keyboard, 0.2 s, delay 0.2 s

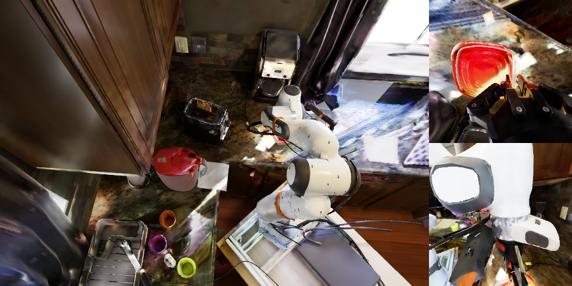R 325 1267 722, 0 100 0, -94 0 -33, 25. Camera 1392, 0 89 45, 100 0 0

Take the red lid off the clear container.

> f9 s1 x1
